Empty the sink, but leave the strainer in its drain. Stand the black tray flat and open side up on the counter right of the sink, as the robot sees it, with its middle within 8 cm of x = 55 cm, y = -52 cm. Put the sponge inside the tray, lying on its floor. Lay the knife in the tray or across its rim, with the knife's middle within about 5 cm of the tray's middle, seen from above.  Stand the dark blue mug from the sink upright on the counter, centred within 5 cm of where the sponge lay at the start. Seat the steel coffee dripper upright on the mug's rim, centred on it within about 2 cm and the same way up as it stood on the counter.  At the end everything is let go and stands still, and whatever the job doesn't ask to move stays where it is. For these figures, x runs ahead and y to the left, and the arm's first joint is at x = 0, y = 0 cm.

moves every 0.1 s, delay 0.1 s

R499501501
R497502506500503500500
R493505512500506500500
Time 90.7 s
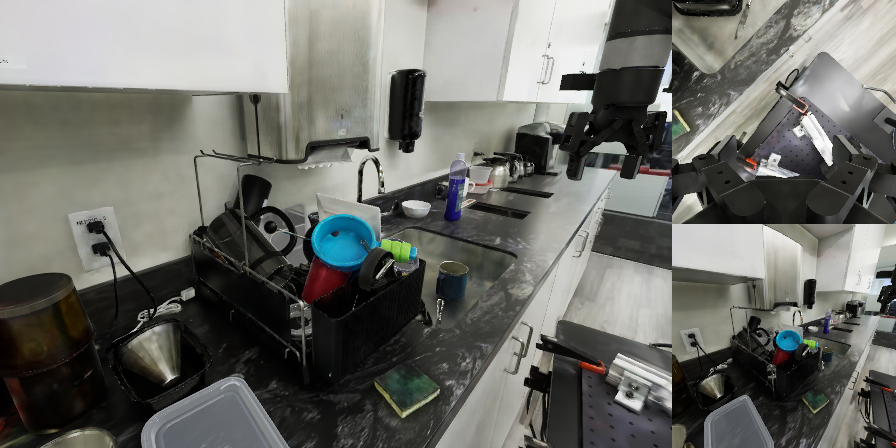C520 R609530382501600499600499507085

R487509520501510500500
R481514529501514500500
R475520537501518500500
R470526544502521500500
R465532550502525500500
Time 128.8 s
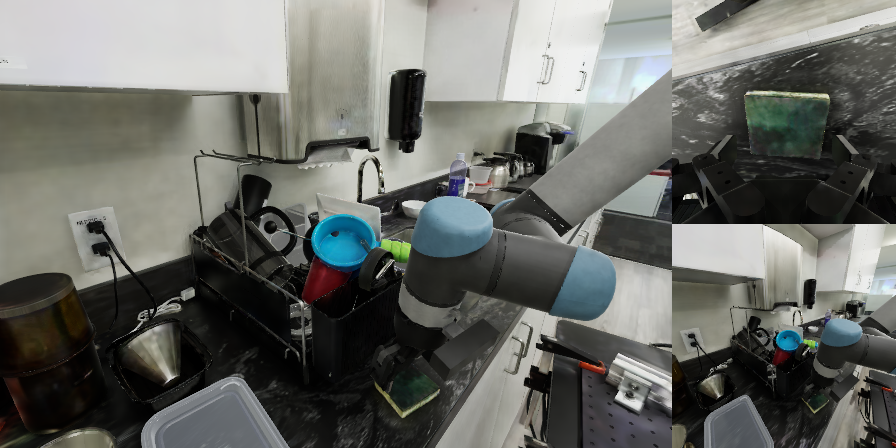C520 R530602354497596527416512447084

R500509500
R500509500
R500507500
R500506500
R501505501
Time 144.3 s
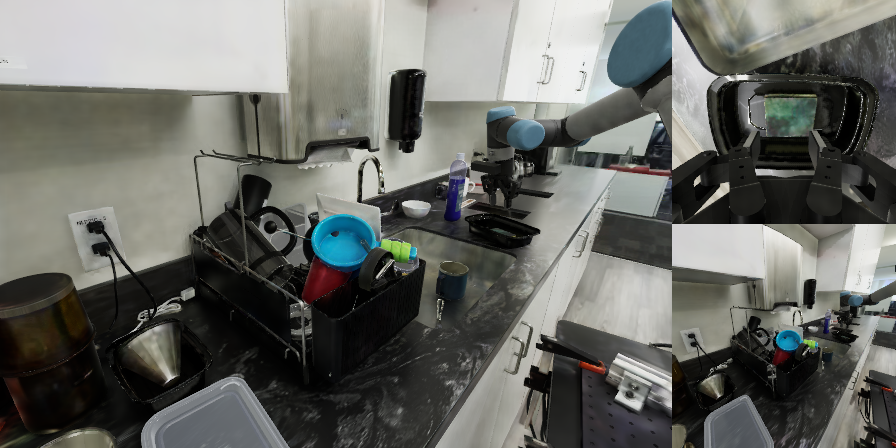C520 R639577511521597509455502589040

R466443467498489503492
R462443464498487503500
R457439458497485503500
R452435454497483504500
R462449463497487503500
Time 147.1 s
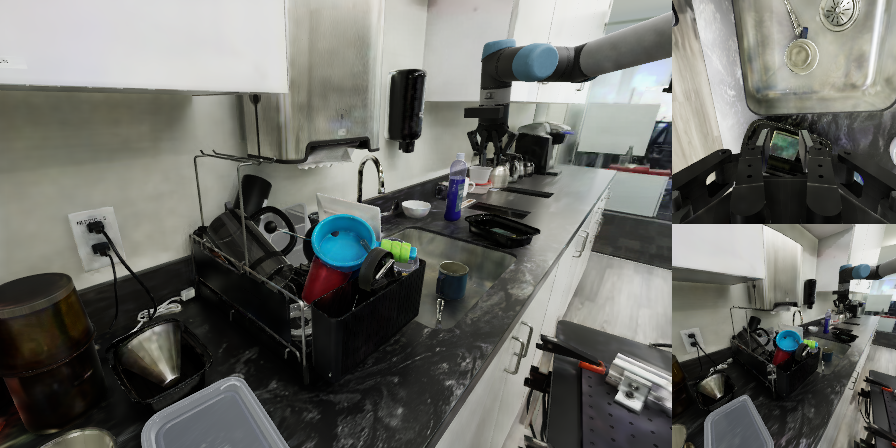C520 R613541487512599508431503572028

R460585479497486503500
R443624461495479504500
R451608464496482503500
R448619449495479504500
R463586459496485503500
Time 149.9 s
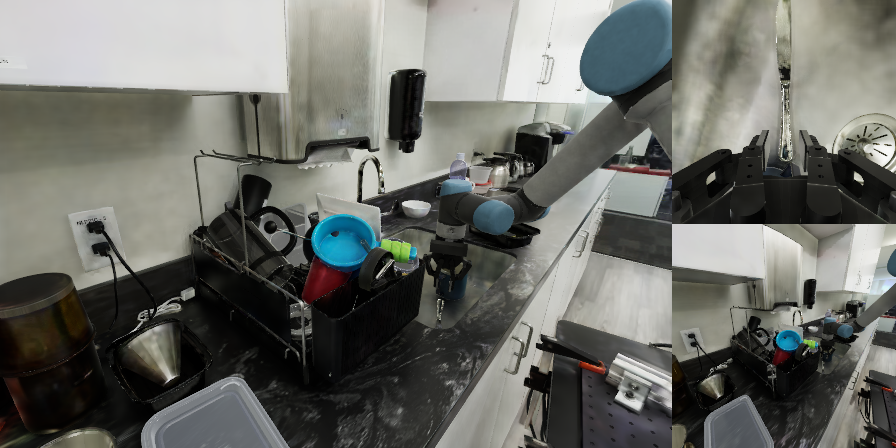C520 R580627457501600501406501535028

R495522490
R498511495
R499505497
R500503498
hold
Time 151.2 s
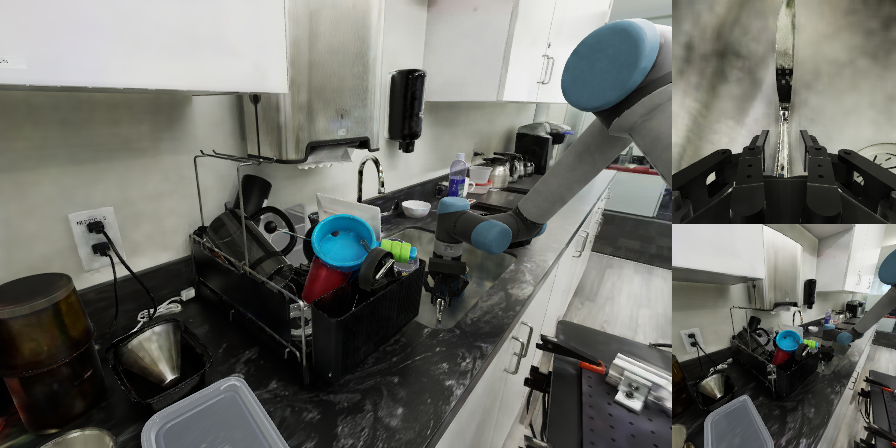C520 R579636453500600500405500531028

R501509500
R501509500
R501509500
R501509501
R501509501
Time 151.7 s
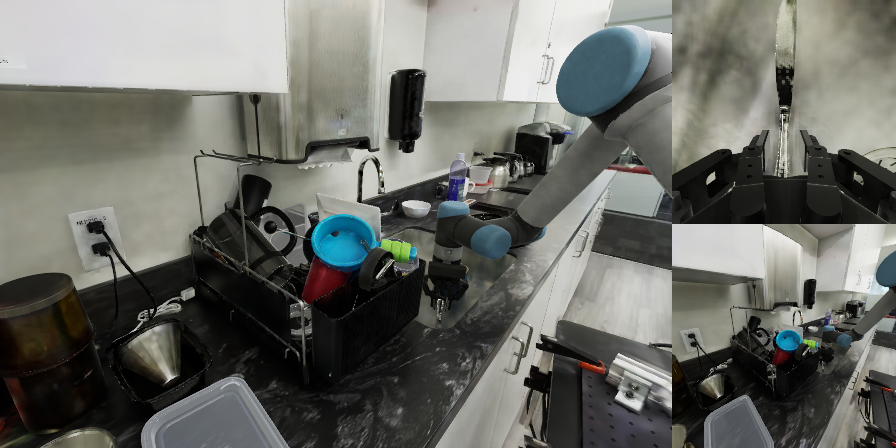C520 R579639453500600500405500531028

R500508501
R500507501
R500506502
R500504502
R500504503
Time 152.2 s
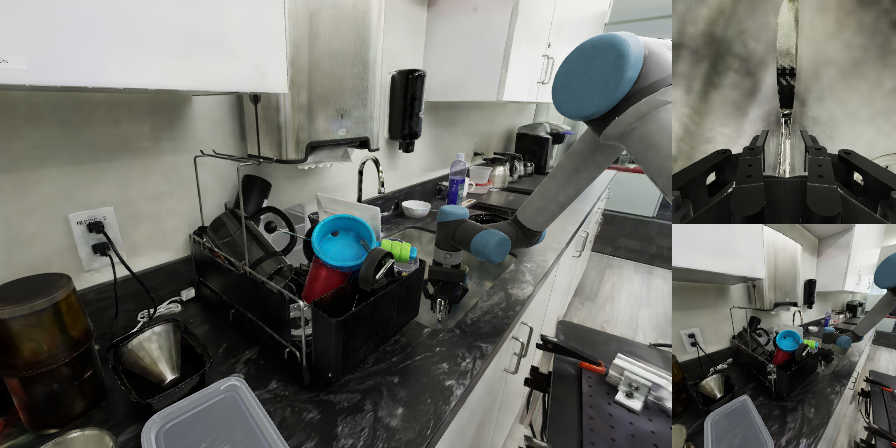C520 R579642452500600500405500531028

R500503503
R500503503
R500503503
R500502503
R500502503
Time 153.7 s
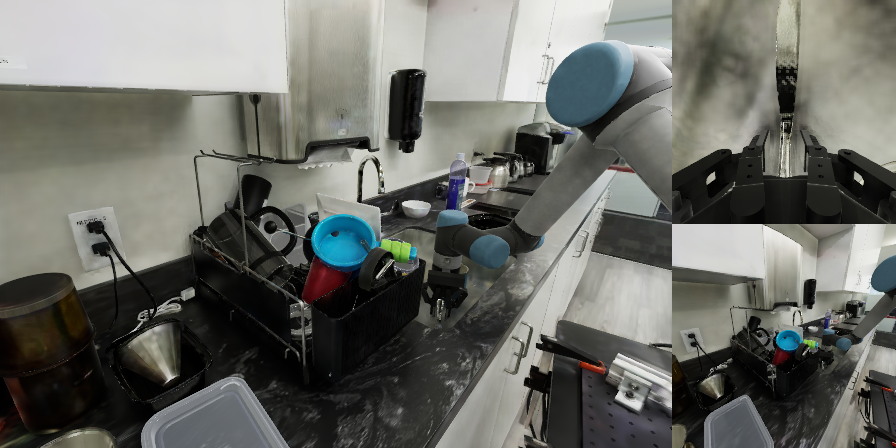C520 R579645452500600500405501531028

R500500503
R500500503
R500500502
hold
hold
hold
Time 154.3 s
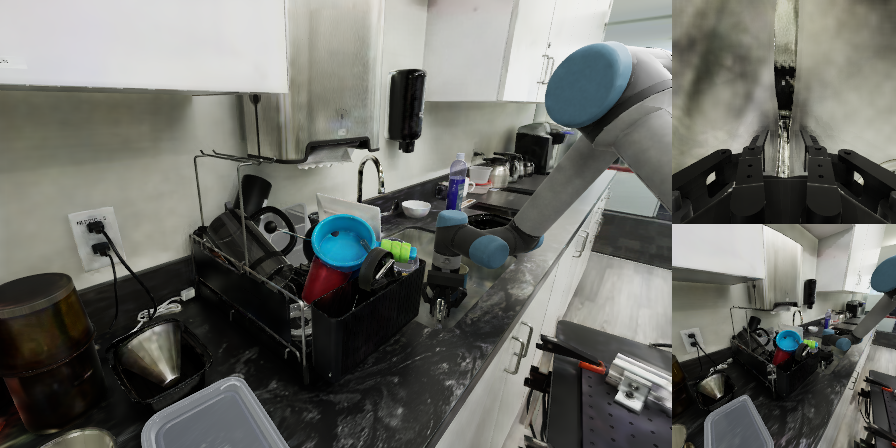C520 R579645453500600500405500531028

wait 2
R500499499
R500499499500500500472
R500499499500500500472
R500499499500500500472
hold
R500499500500500500484
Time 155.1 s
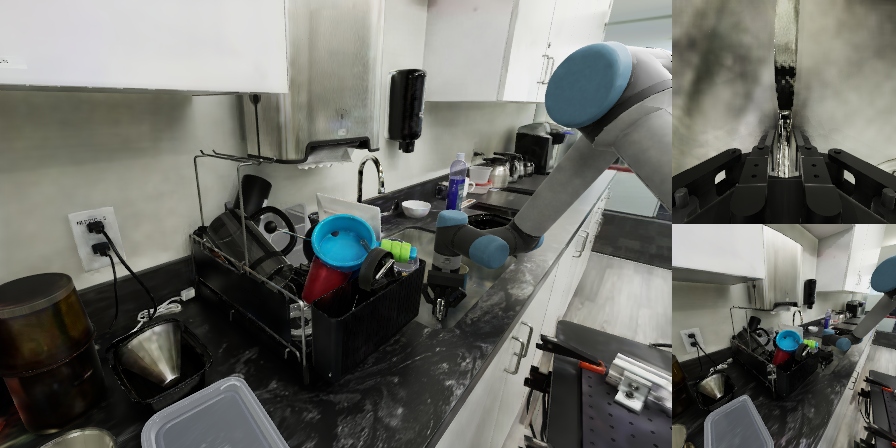C520 R579645453500600500405500531014

R500499500500500500488
R500499500500500500488
R500499500500500500488
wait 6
R500498500
R500497499
R499496496
R499495493
R499493489
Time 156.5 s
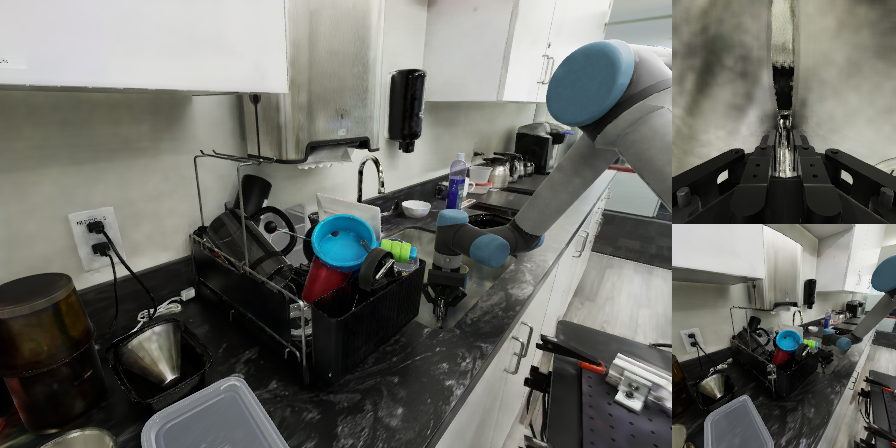C520 R579644453500600500405500531012

R498492486
R498486484
R497482483
R497470483
R497461484
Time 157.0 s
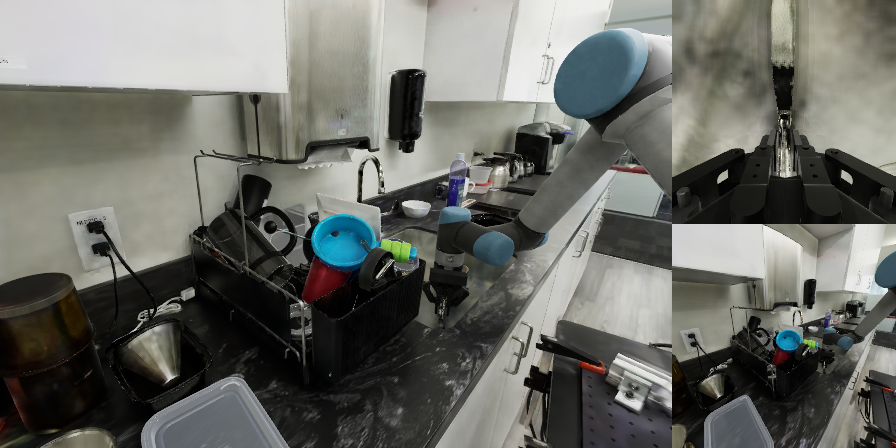C520 R579641449500600500405500532012

R500446485
R504435486
R510429484499504499490
R515426481498507498490
R522427476497511497490
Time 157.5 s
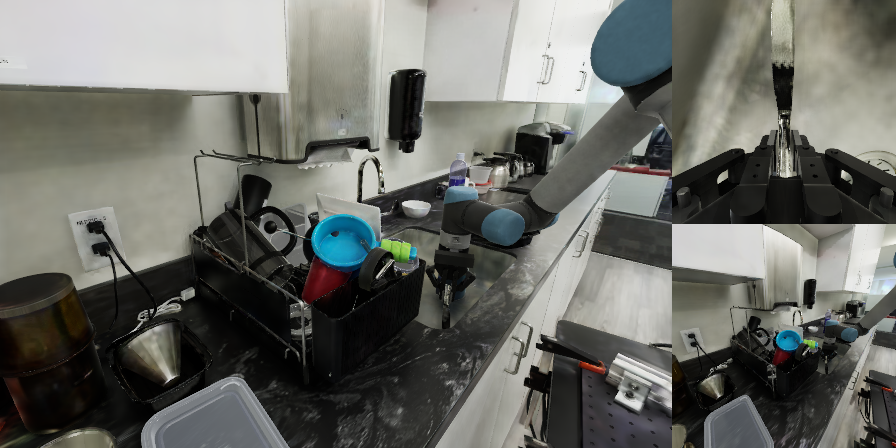C520 R580625445500600500405500532012

R527428472497514495490
R532430469496517494490
R535432467496520494490
R537433465495521493490
R538433464495522493490
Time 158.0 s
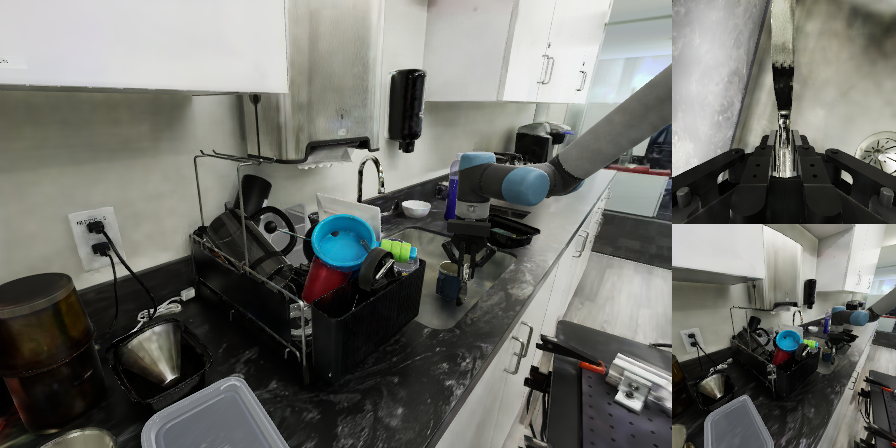C520 R588603436505600496411506546012

R529450473496517495490
R520466481497512496490
R511481489499507498490
R506491495499503499490
R503496498
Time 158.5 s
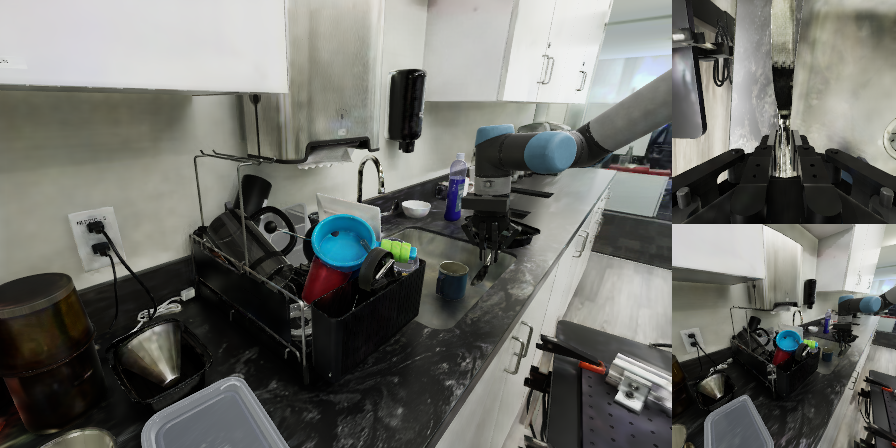C520 R595589429509599491420512559012

R501499499
hold
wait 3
R500500505
R501499515500502499490
R504497532500504499490
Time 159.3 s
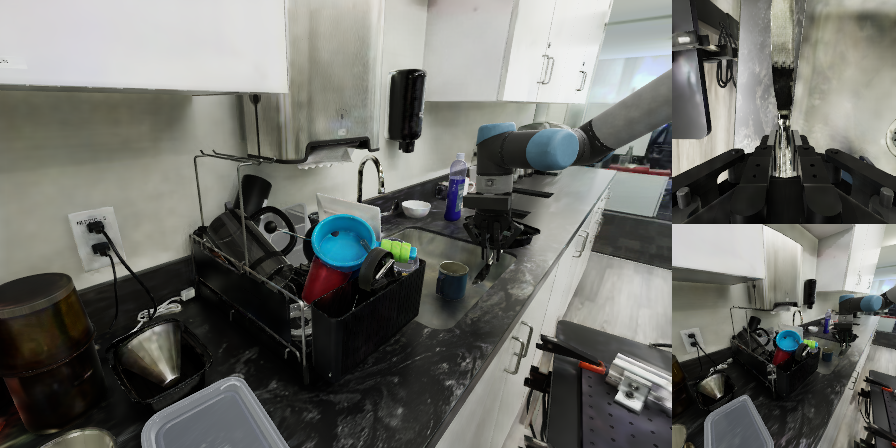C520 R596588429509599491421513560012

R508495552499506498490
R513494572498509497490
R520493590497511496490
R528493605497513495490
R537494616497514495490
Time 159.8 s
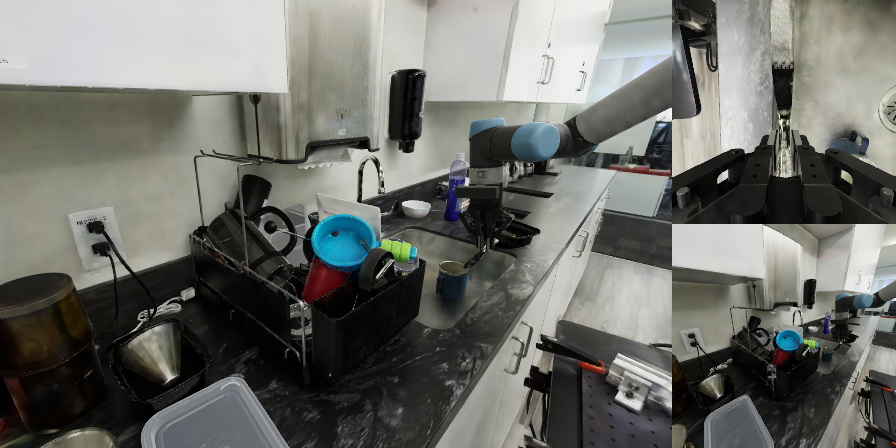C520 R599585448511599488427516566012

R547496622496516494490
R539499594497512496490
R547501594496513496490
R554504593496514496490
R565506597496515495490
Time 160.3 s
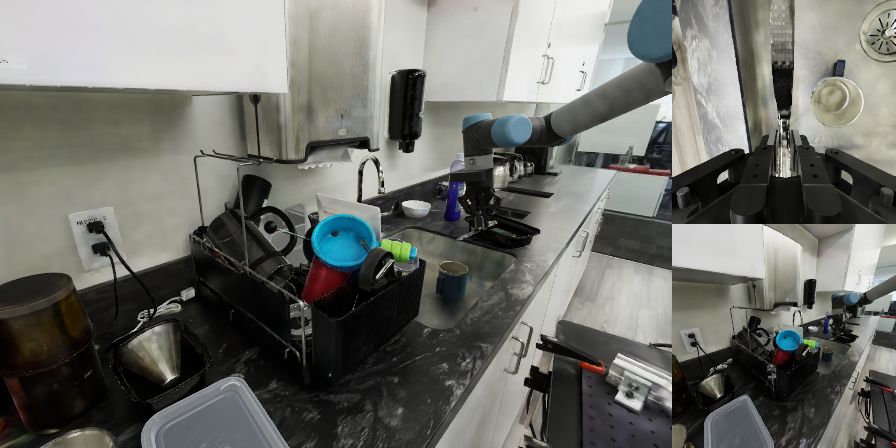C520 R612584480513598483438521575012

R574508597496516495490
R579510591496516495490
R579512580496515495490
R575513568496513496490
R568513555496511496490
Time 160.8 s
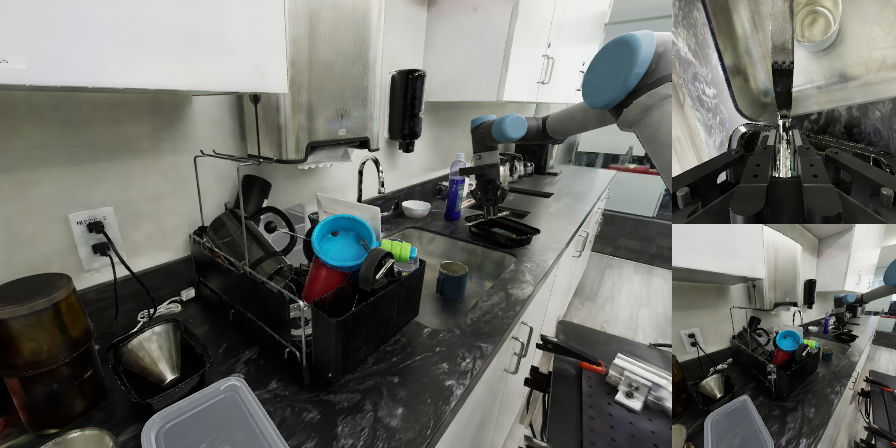C520 R632585505515596478450527583012

R557512542496509497490
R542511529497507498490
R527508517498505499490
R516506509499503499490
R508505505
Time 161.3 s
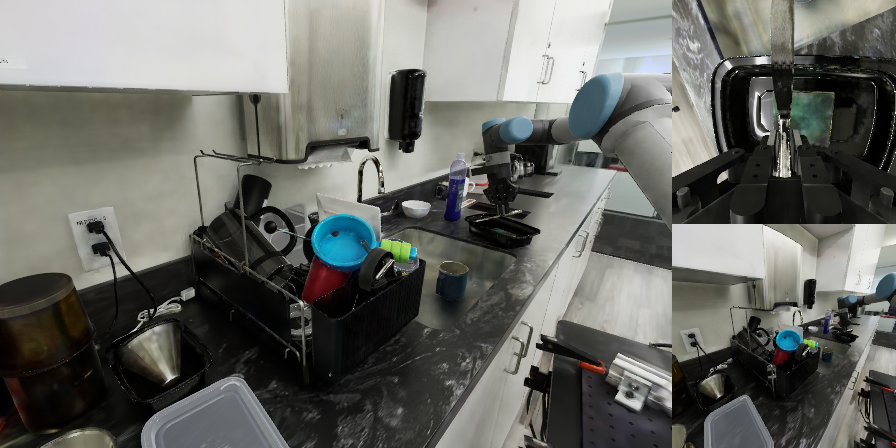C520 R648588518515595473459531586012

R504504502
R502504501
R501504501
R501504500
R500503500
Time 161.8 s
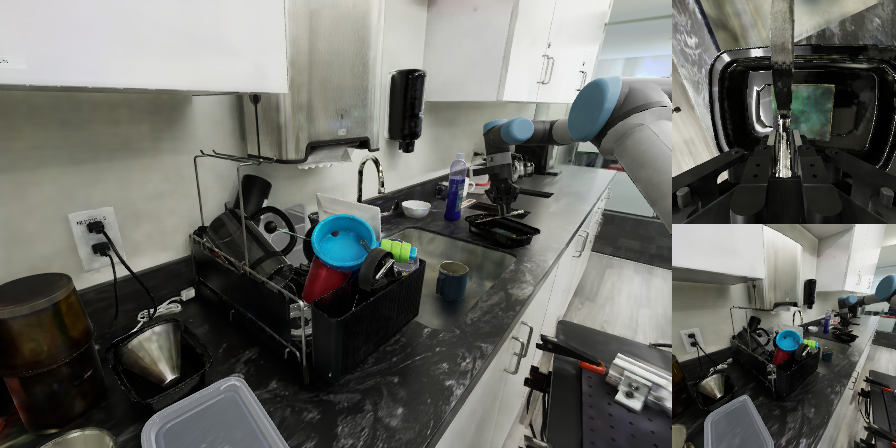C520 R649588518516595473460531586012

hold
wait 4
R500502501
R499504501
R499506501
R499507501
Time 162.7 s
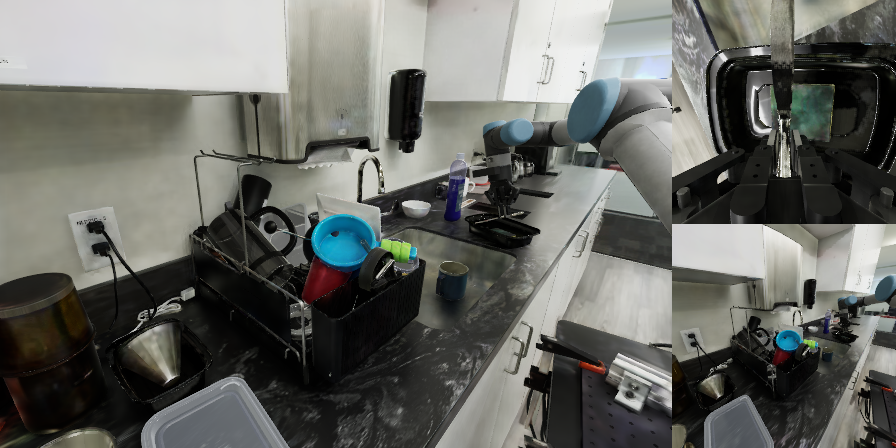C520 R649590518516595473460531586012

R499508500
R499508500
R499508499
R499507499
R499507499
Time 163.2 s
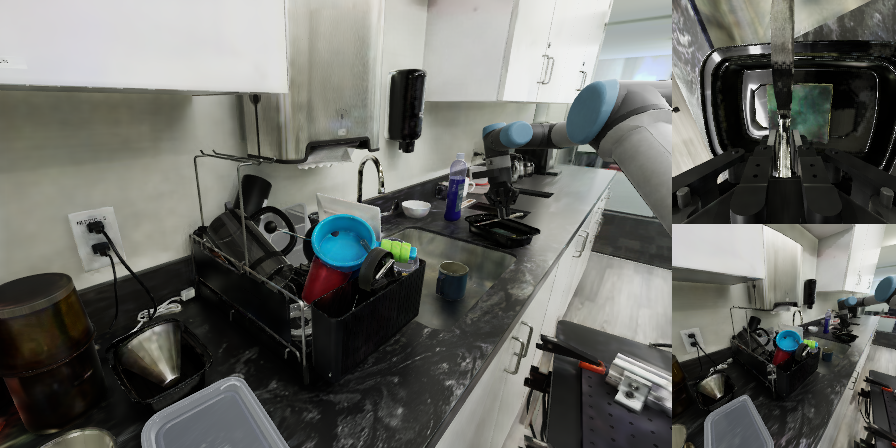C520 R649591519516595473460531586012

R499506499
R499506499
R499506499
R499506499
R499506499
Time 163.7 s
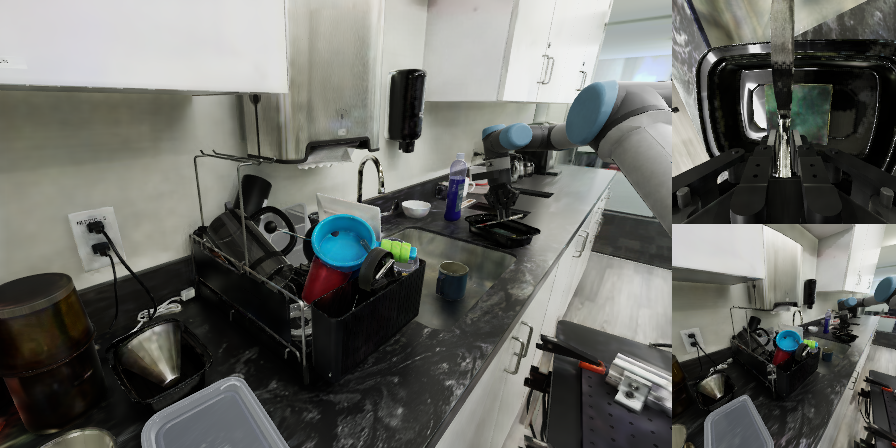C520 R649593519516595473460531586012

R499506499
R499506499
R499506498
R499506498
R499506498
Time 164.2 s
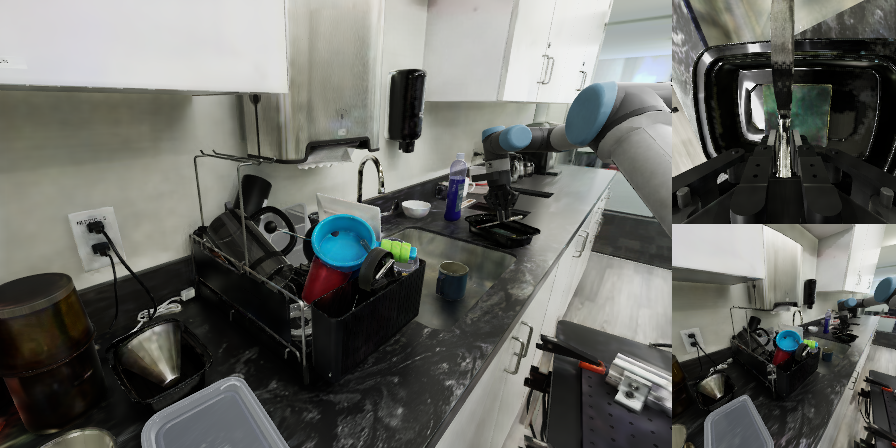C520 R649594519516595473460531586012

R499506499
R499505499
R499504499
R499503499
R499502499
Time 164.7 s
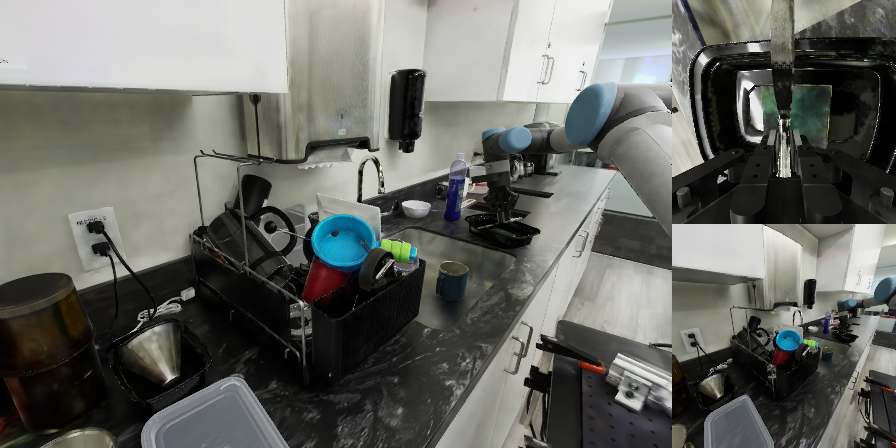C520 R649595519516595473460531586012

R499502499
R499502499
R499501499
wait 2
R499500499500499500520
R499500499500499500520
R499500499500499500520
R499499499500500500520
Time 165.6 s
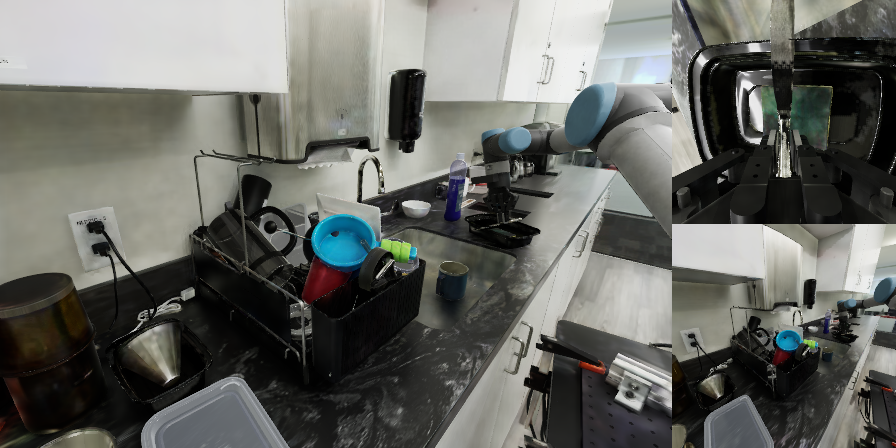C520 R649596519516595473460531586015

R498487501500500500513
R498474502
R494458499
R491444495
R483437487503500501500
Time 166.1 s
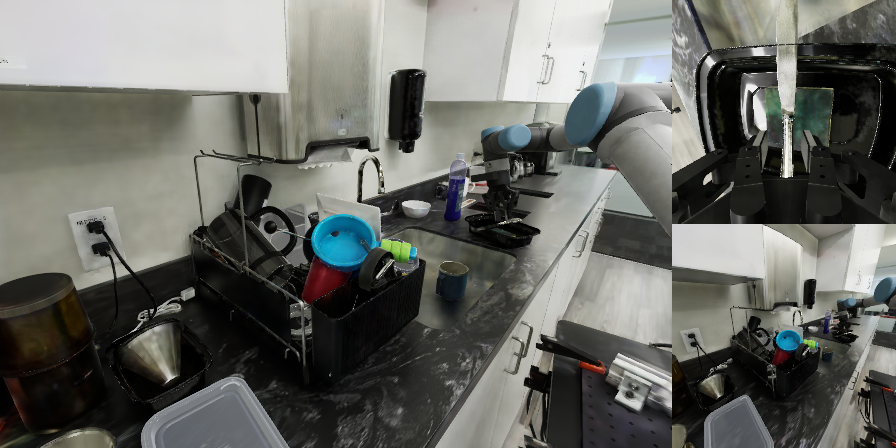C520 R648592518516595472460532586032

R477434480505500502500
R471435474508500503500
R466438468509499504500
R464440465510499504500
R462442463510499504500
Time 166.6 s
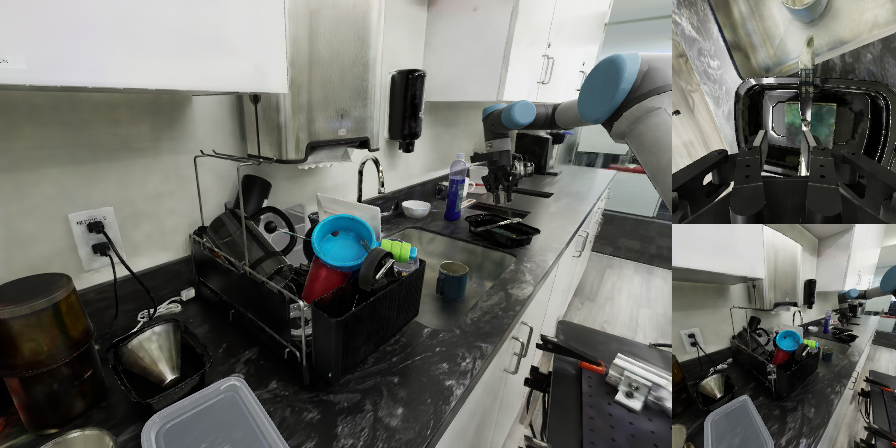C520 R640573511513597477459526587032

R471455472508500503500
R480467481506500502500
R489479489504500501500
R494486495
R497491498
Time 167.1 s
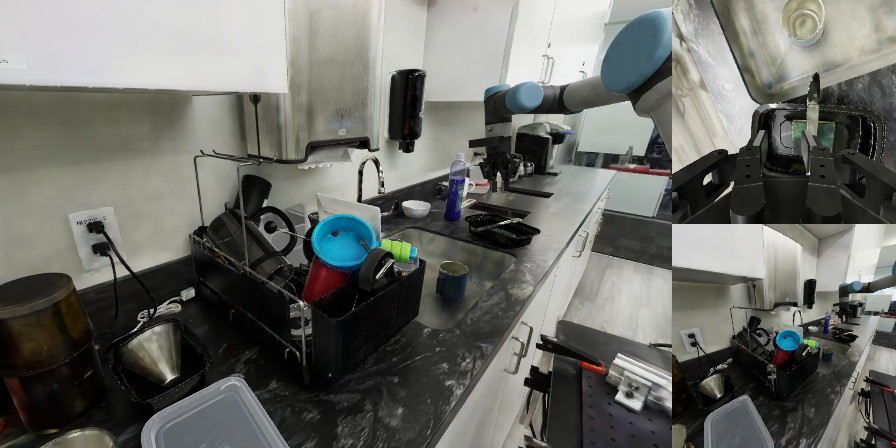C520 R633564504511598483458520588032

R499492499
R500494500
R500496500
R500498501
hold
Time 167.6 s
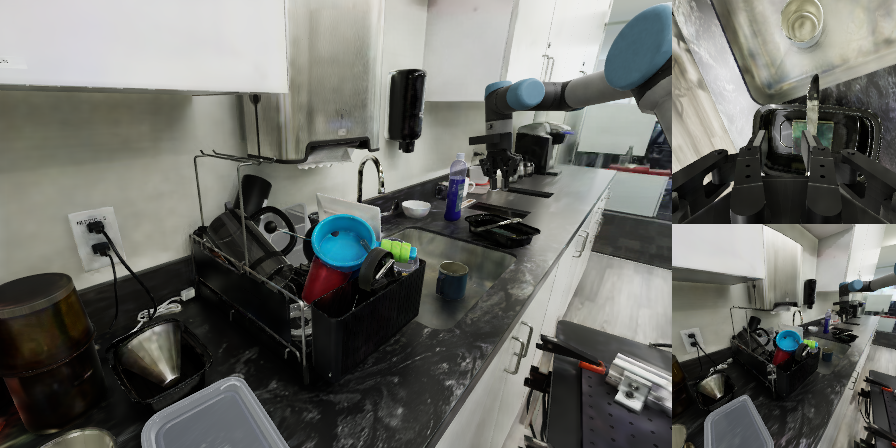C520 R632562504511598485458519589032

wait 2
R498505500
R492517498501500501500
R482534495502500502500
R471555490504500503500
R460574482505500503500
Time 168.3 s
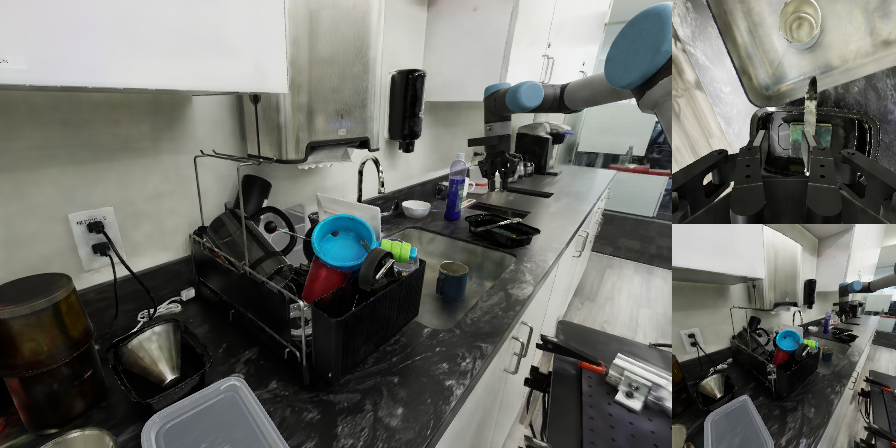C520 R630565503510598486458517589032

R452588472506499504500
R447596461507499505500
R445599450508499505500
R447596441508499506500
R451588436507499506500
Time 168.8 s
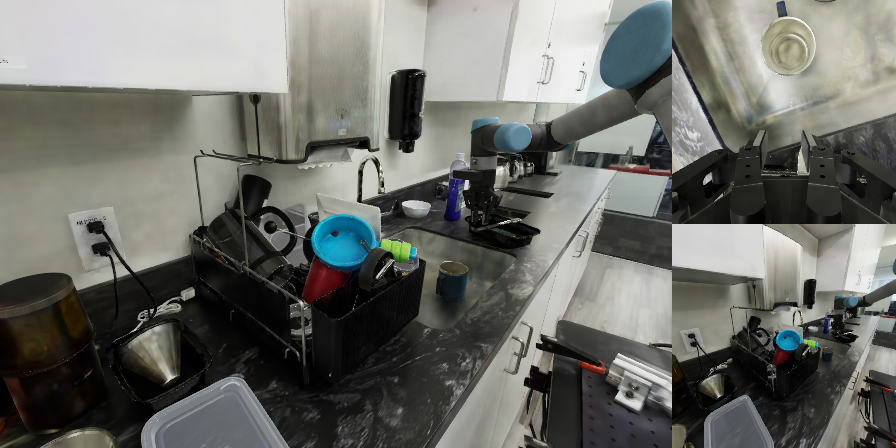C520 R616591495506600492456510589032

R458576436506499505500
R467562442505499505500
R476544454504499503500
R485528469503500502500
R492516481
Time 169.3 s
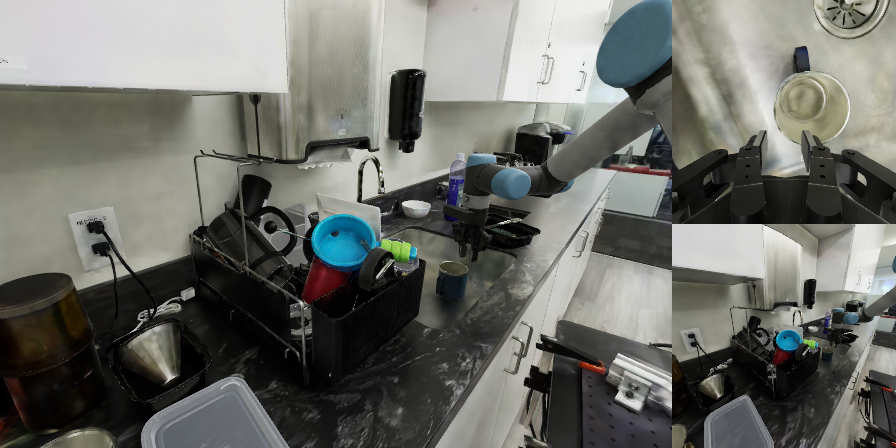C520 R604612478501600499455502589032

R496508489
R498504494
R499502497
R500501498
hold
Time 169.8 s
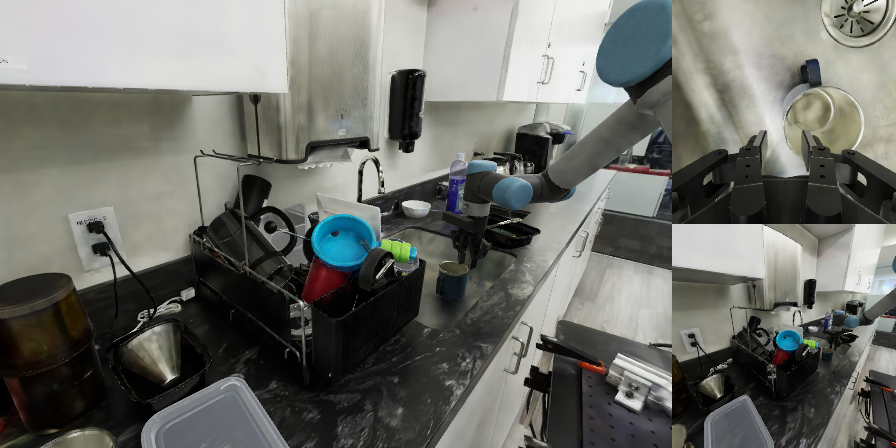C520 R603615475500600500455500590032

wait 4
R500504500
R500508500
R499512500
R499515499
R499517498
R499517498
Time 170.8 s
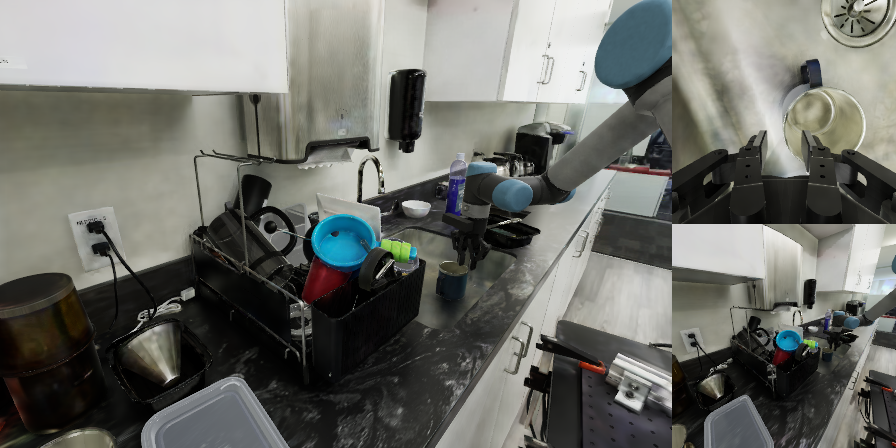C520 R603617475500600501456499590032

R500516498
R500516498
R500515498
R500514498
R500513498
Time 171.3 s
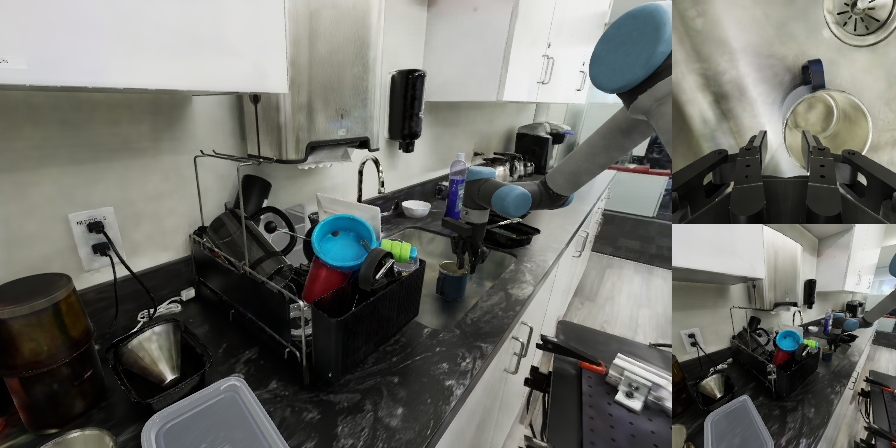C520 R602620475500600501455499590032

R500512498
R500512498
R500511498
R499510497
R499510497
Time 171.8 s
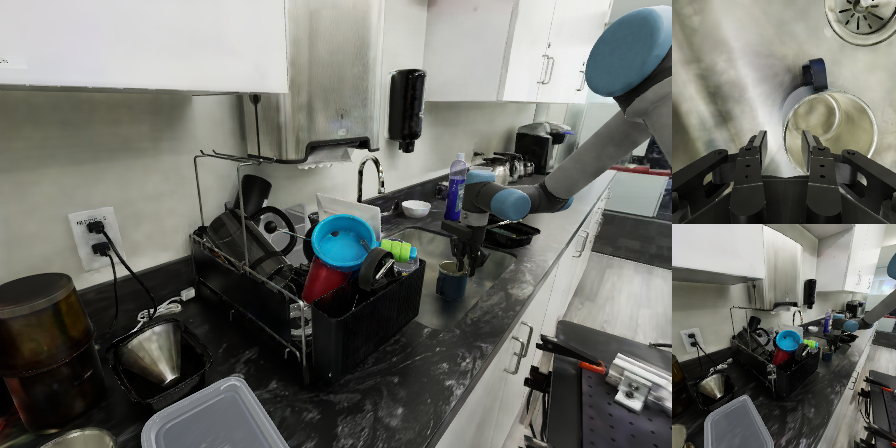C520 R602622475500600501455499590032

R499510497
R500510498
R500509498
R500509498
R500509498
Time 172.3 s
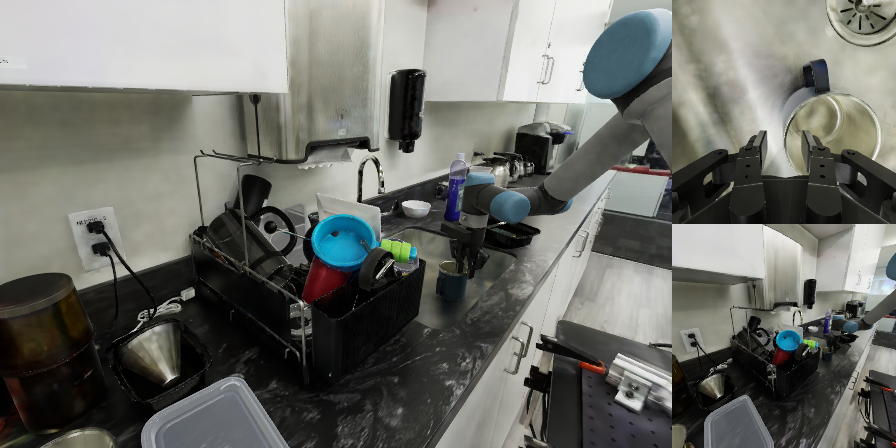C520 R602624474500600501455499590032

R500509498
R500509498
R500509498
R500509498
R500508498
